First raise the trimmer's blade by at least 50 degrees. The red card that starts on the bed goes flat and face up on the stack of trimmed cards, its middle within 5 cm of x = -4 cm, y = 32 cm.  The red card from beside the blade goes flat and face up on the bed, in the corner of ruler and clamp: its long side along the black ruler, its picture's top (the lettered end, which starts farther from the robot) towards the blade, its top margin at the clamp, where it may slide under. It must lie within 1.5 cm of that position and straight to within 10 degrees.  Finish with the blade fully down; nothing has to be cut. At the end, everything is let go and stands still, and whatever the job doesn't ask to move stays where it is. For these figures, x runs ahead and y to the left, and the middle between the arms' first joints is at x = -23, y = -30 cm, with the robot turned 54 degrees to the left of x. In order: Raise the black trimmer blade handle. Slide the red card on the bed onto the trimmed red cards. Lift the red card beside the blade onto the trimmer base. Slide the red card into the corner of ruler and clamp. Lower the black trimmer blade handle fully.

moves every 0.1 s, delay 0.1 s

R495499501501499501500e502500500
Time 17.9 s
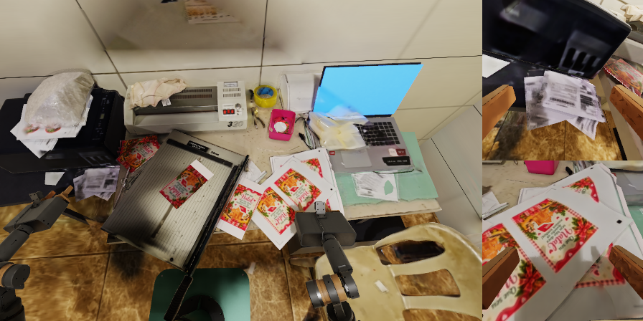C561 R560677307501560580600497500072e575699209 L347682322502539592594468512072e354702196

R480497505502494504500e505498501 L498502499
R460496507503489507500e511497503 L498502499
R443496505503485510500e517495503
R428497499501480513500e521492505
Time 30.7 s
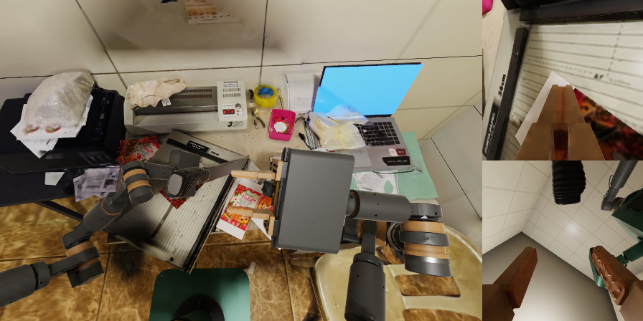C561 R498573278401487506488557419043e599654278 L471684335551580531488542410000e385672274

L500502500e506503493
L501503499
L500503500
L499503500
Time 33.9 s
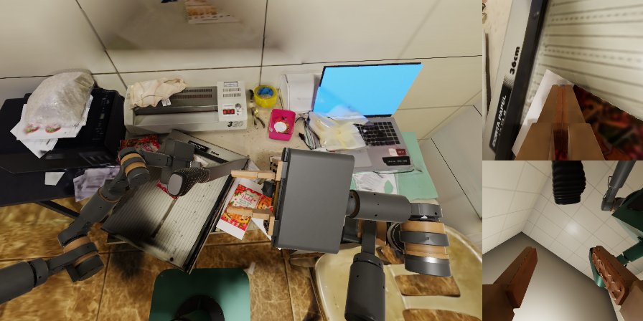C561 R498573278401487506488557419043e599654278 L463687348551580531488543410000e382670276

L491501505
L490501504
L488501505
L487501506
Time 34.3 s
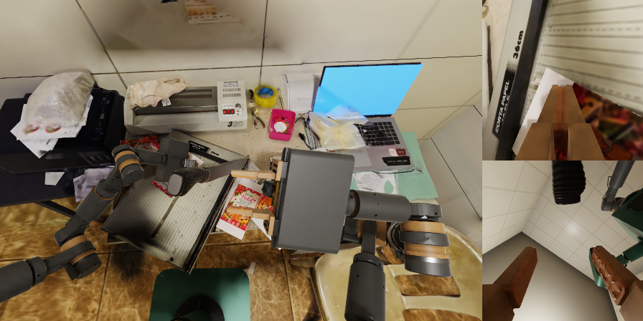C561 R498573278401487506488557419043e599654278 L459687350552580531488543410000e380671277

L490501505
L490501505
L488500505
L487500505
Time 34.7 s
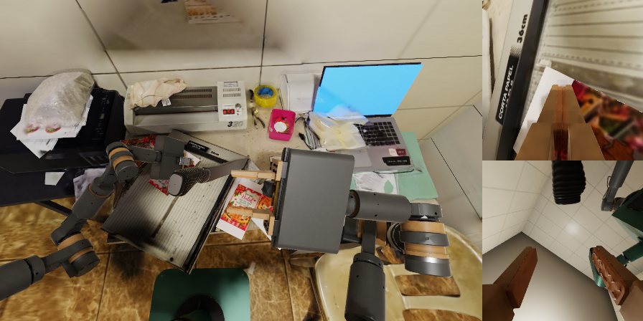C561 R498573278401487506488557419043e599654278 L454687352552580531488543410000e377671278

L490501504
L490501505
L488501505
L487500506
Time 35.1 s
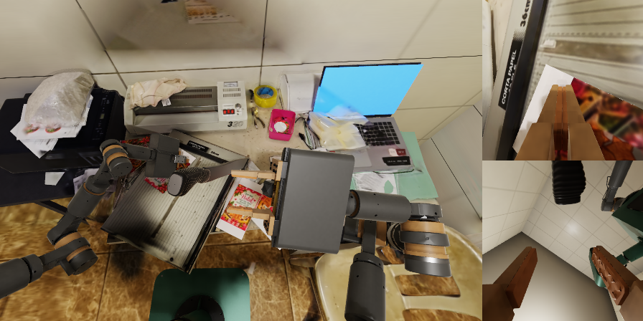C561 R498573278401487506488557419043e599654278 L449687354552580531488543410000e374671279

L490501504
L490501504
L488501505
L486501506
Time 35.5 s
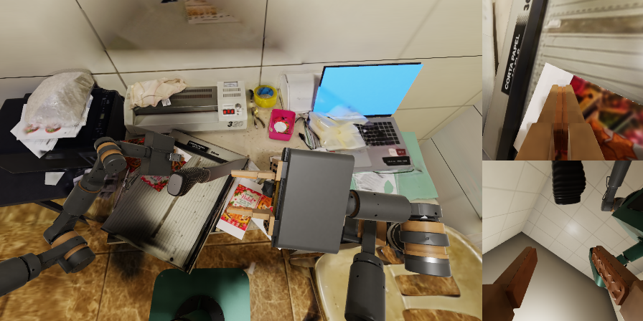C561 R498573278401487506488557419043e599654278 L445687356552580531488543410000e371671279

L490501504
L490500504
L487501506
L487501507
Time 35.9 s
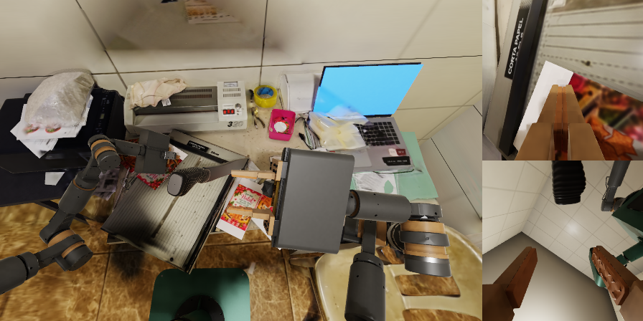C561 R498573278401487506488557419043e599654278 L440687358552580531488543410000e368671280

L490501504
L490501504
L488500505
L486500505
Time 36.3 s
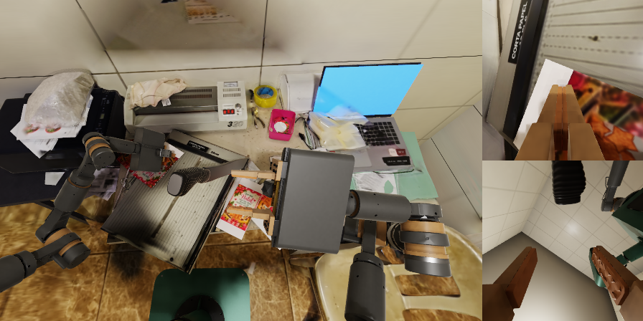C561 R498573278401487506488557419043e599654278 L436687360552580531488543410000e366671281

L489501504
L490501504
L488500505
L486500506
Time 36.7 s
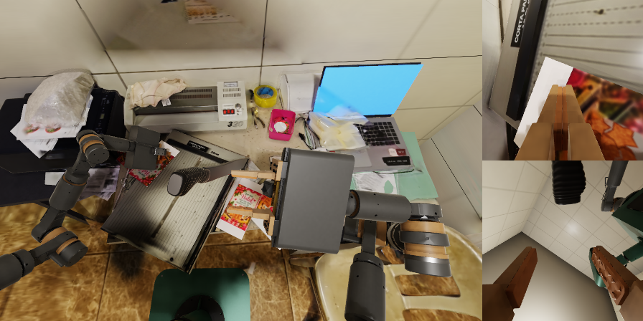C561 R498573278401487506488557419043e599654278 L431687362552580531488543410000e363671281

L490501505
L491501504
L490501504
L489501505
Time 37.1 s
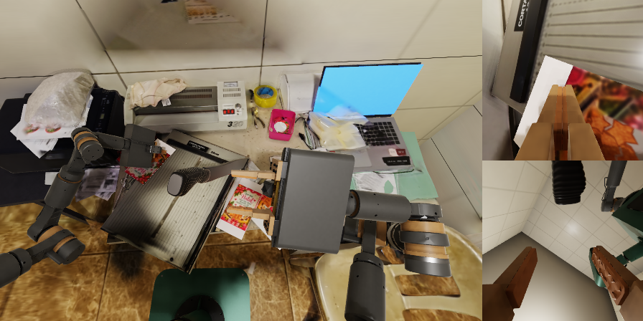C561 R498573278401487506488557419043e599654278 L427687364552580531488543410000e360670282

L488501505
L488500505
L489501505
L489503505
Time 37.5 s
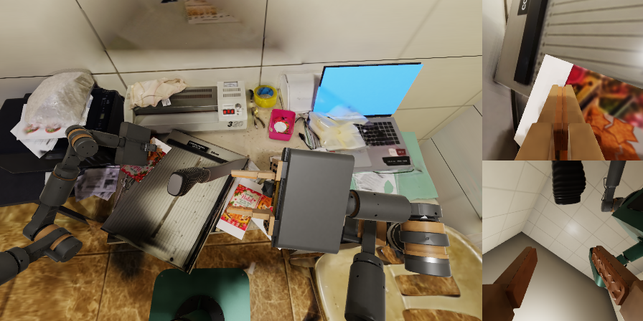C561 R498573278401487506488557419043e599654278 L422687366552580531488543410000e358670283

L489503505
L488504505
L488504504
L489504504
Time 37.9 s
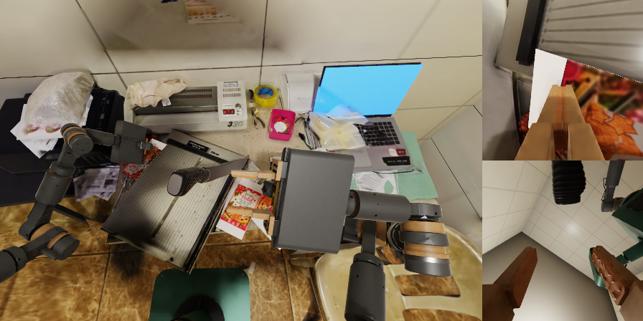C561 R498573278401487506488557419043e599654278 L417688368551580532488543410000e355669283

L490504505
L489503505
L488502504
L489502504
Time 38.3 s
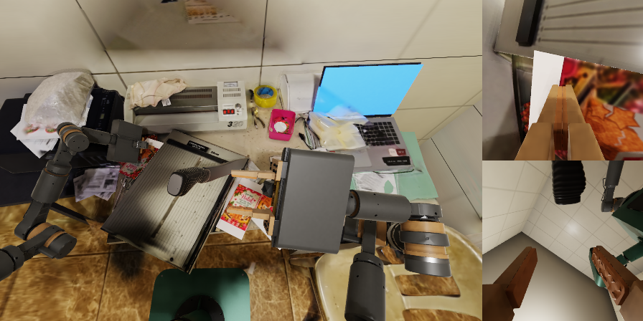C561 R498573278401487506488557419043e599654278 L413689370551580531488543410000e352669283

L489502505
L490503506
L491504506
L496487501
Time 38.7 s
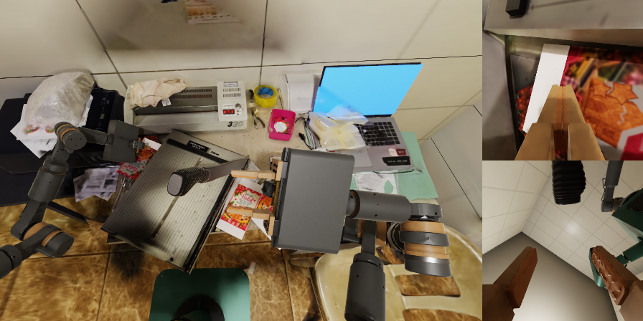C561 R498573278401487506488557419043e599654278 L408692371551581530488542410000e350668284

L502471496
L509462485
L514461474
L519464468
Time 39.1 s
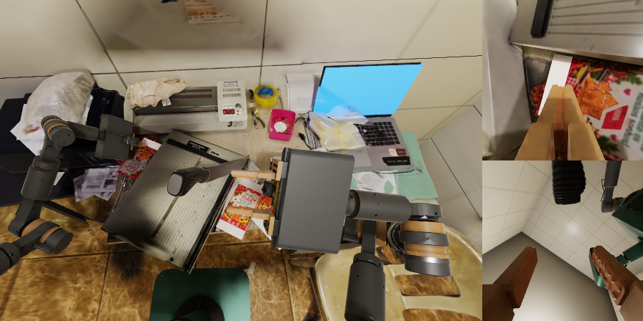C561 R498573278401487506488557419043e599654278 L410678365550581530488541410000e352666285

L522467464
L522469462
L522470461
L513483478
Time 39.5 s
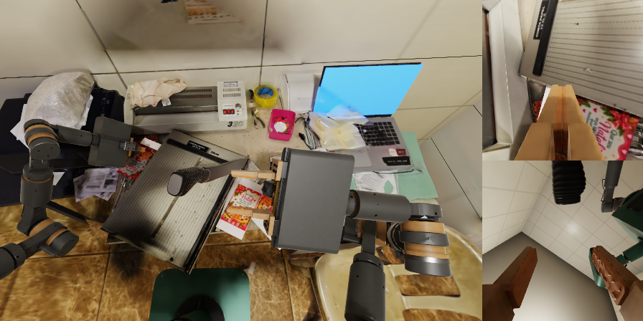C561 R498573278401487506488557419043e599654278 L419663349550581531488542410000e357666285

L504496496
L500501501
L501503501
L500500500
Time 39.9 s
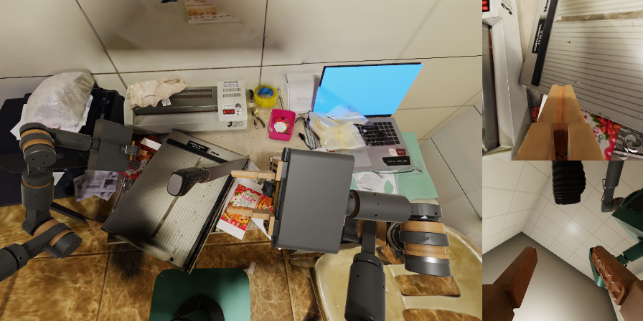C561 R498573278401487506488557419043e599654278 L421662347551580531488542410000e360666285

L500500500
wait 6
R500501501e500501500
R499502506500501501500e499505497
R499504512501502502500e497512494
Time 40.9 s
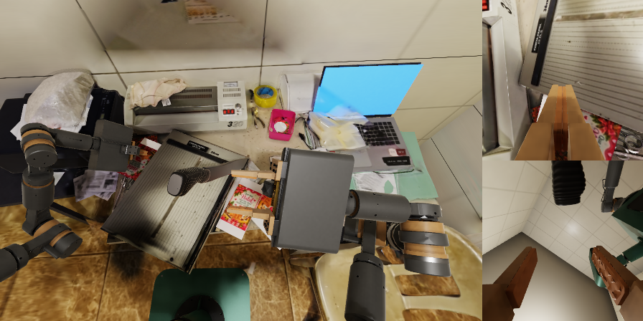C561 R498574279401486507487557419043e599656277 L421662347551580531488542410000e360666285

R499509517501503503500e495519491
R499513523500505505500e493525486
R499517527501506505500e492529482
R499522530502507504500e491531478
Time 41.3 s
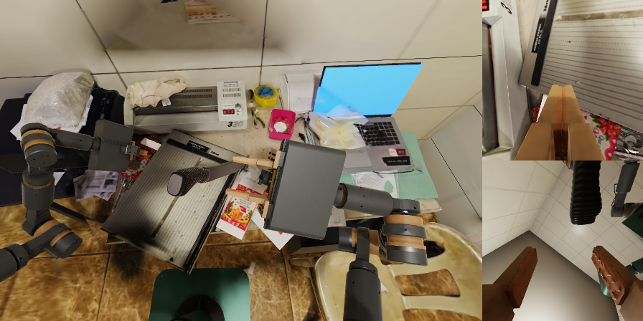C561 R497579288403480513477558422043e596665271 L421662347551580531488542410000e360666285

R499527533501509505500e489534472
R500533534501511505500e488537466
R501540533502512503500e487537460
R502547531502513502500e486536454
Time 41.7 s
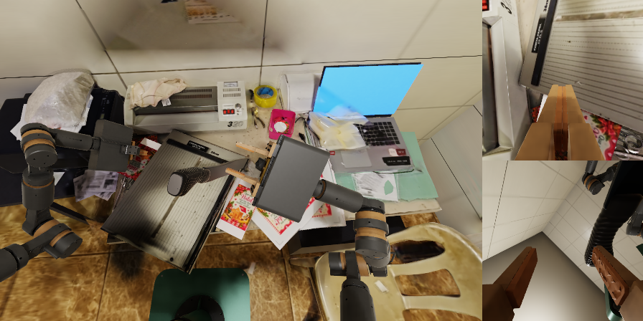C561 R498592303408473529460560430043e592680257 L421662347551580531488542410000e360666285

R503553529501515501500e485535447
R504558524501516499500e484531442
R505562518502516496500e483526437
R505566512502516494500e482521432
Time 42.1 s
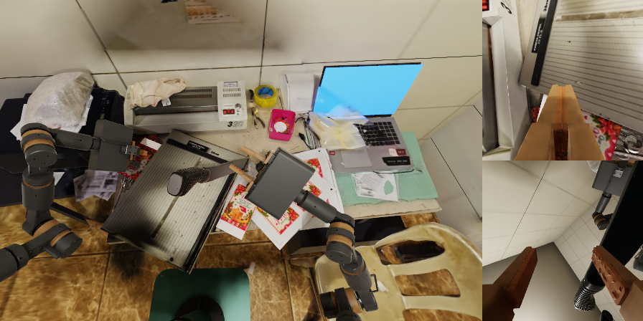C561 R500616314418472549446564445043e585692232 L421662347551580531488542410000e360666285

R506568504502517493500e482514428
R507568496501517491500e482507424
R506568489501516488500e482499425
R506565482501515486500e482492426
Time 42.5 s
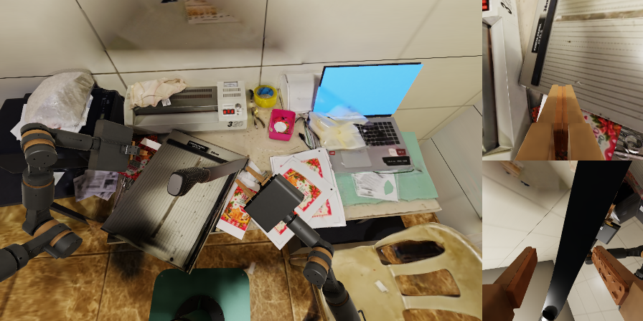C561 R503645314430481569444575464043e578696202 L421662347551580531488542410000e360666285

R506562476500513485500e482485427
R506556470500512484500e482478430
R505551466500511482500e482472433
R504545463500509482500e483467439
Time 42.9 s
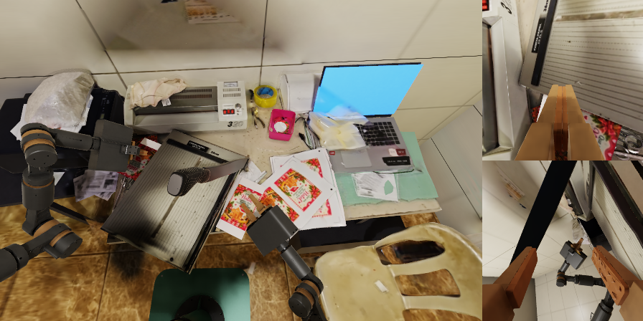C561 R506669302442496581460589476043e571687172 L421662347551580531488542410000e360666285

R503538462500507482500e484463444
R502533462500506483500e485461451
R502527463500505484500e486460457
R501522465499503484500e487460463
